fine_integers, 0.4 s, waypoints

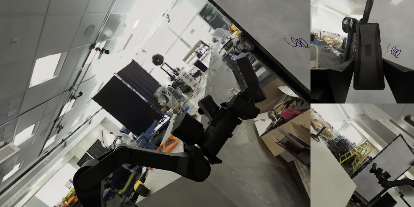R 547 -255 146, 88 -47 7, -47 -84 28, 44. Camera 152 -529 342, 54 84 -7, 52 -40 -76
54731,-25515,14636,18272,-1885,18165,4404

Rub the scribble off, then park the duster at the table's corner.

55514,-26198,14818,17888,-1675,18294,0
